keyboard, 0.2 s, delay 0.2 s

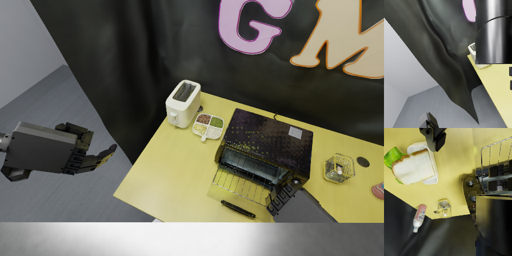R 359 674 114, 70 70 13, -8 26 -96, 109, tips -104 -21 159, -170 -136 147, -149 -160 149, -52 -80 41, -34 -101 42. L -401 486 319, -29 33 90, 96 4 29, 163, tips -105 6 160, -199 182 118, -177 207 118, -47 84 40, -29 104 40. Base. Camera 850, 0 81 59, 100 0 0

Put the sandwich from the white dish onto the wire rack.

R> d10 f1 s3 k1 e4 l1 z4 L> x1
